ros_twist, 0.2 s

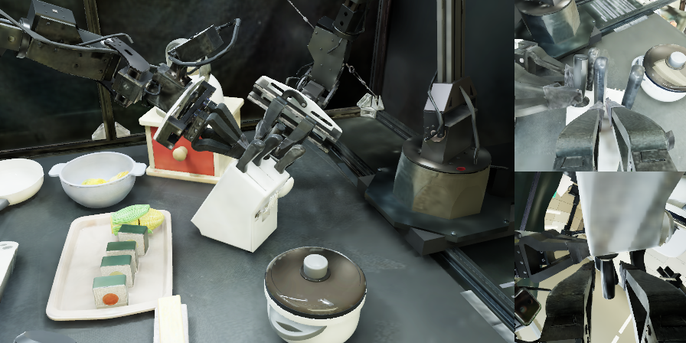R 50 -211 145, -71 69 -14, -56 -68 -48, 23. L 36 -171 144, -43 -75 -50, -87 49 0, 0. Camera -530 -7 435, 84 -27 -48, -30 -95 0

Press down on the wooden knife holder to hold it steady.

right_twist: {linear: {x: 0.004, y: 0.003, z: -0.008}, angular: {x: -0.03, y: 0.02, z: -0.02}}
right_gripper: {position: 0.024}
left_twist: {linear: {x: -0.001, y: -0.001, z: 0.002}, angular: {x: 0.00, y: 0.00, z: 0.00}}
left_gripper: {position: 0.000}
